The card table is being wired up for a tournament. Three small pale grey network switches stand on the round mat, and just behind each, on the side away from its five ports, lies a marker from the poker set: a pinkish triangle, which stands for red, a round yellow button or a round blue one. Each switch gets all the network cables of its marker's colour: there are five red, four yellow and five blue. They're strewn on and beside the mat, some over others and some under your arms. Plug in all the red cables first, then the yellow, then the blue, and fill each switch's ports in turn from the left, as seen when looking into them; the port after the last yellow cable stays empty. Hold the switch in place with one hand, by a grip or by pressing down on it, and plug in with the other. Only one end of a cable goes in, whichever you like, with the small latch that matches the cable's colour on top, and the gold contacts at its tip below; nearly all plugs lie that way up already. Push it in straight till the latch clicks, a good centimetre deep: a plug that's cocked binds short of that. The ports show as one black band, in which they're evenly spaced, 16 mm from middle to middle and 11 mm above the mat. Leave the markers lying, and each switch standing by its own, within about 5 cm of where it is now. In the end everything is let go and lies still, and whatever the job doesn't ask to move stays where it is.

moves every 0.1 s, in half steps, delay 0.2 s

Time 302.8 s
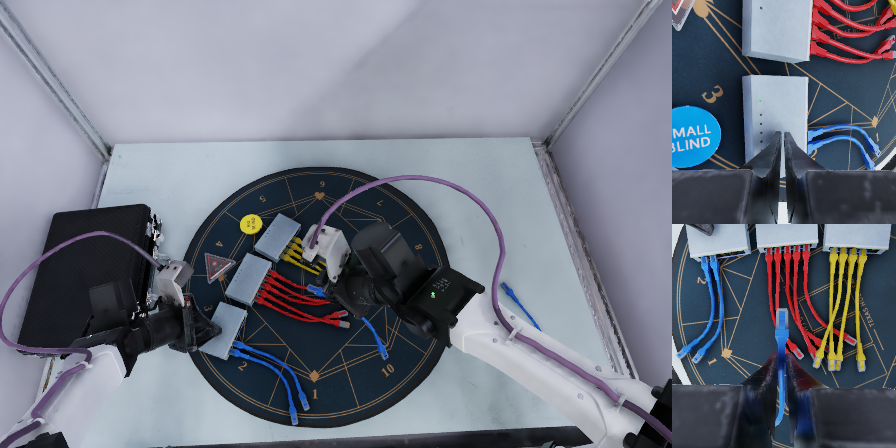C561 R498671306431567527540506591006 L447702299558566549581449473000

R439448453521492520495 L493532463478496510500
R446446464519494520495 L493532463478496510500
R443454468520494522495 L493532463478496510500
R442464473520496522495 L493532463478496510500
R436474464518494522495 L493532463478496510500
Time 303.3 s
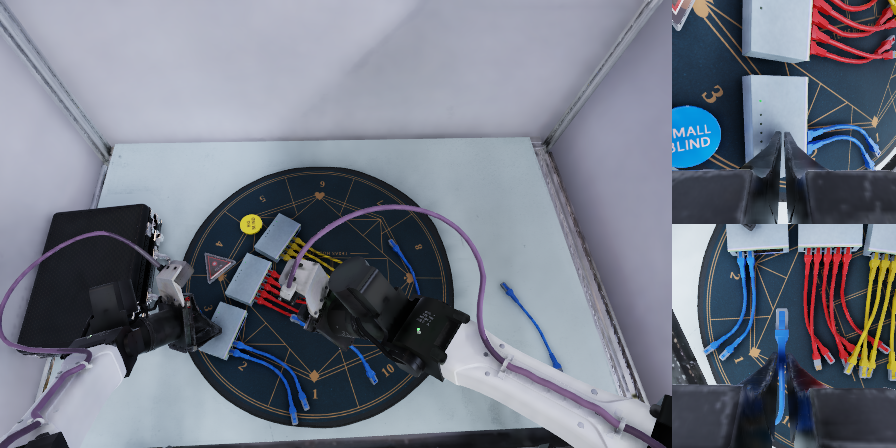C561 R491672293429567522533505594006 L447702299558566549581449473000

R430494474518494522495 L493532463478496510500
R431512494518498522495 L493532463478496510500
R434530518518502522495 L493532463478496510500
R433550529515504519495 L493532463478496510500
R431558531515504519495 L493532463478496510500
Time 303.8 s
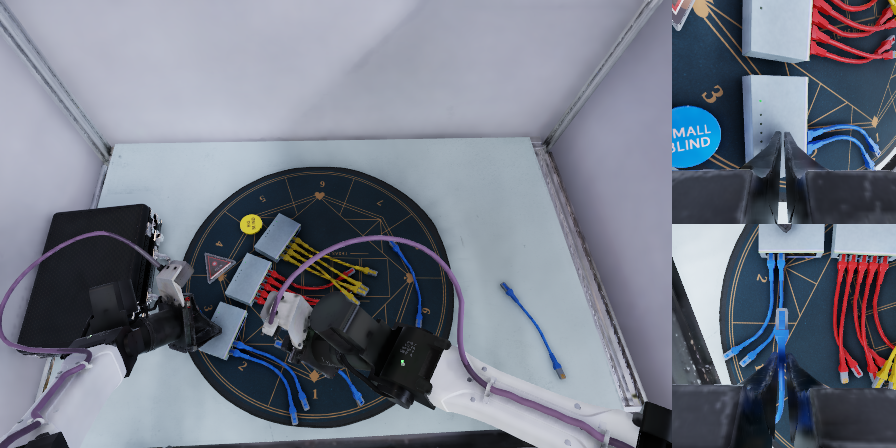C561 R485678285427566520530503595005 L447702299558566549581449473000

R431548531515502521495 L493532463478496510500
R439520529516502523495 L493532463478496510500
R440504531516502525495 L493532463478496510500
R439494529516502525495 L493532463478496510500
R439494529516502525495 L493532463478496510500
